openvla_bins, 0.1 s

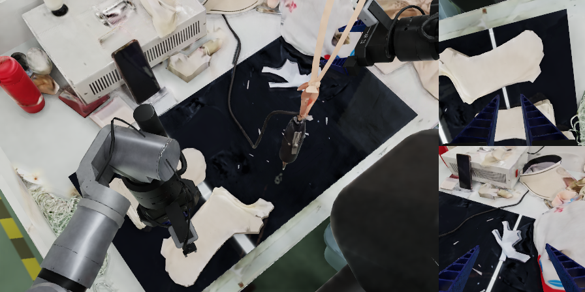R 263 -234 967, -72 -14 68, 49 -79 36, 103. L -84 156 877, 18 57 80, -89 44 -11, 34. Camera 963, 0 -40 -92

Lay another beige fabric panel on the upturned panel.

128 128 128 128 128 128 255 126 138 124 126 127 123 86
